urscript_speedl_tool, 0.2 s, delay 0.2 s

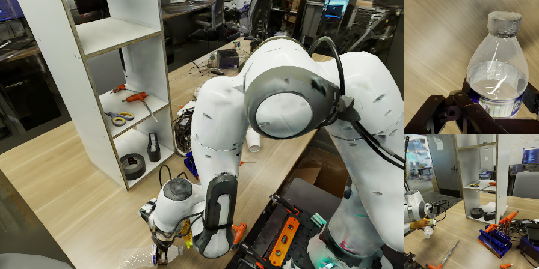R -143 788 324, -25 97 -4, 14 0 -99, 56. Camera 855, 0 65 76, 100 0 0

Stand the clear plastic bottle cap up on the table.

speedl(in_tool([0.024, 0.010, -0.077, 0.21, 0.62, -0.36]), a=5)
rq_move(207)
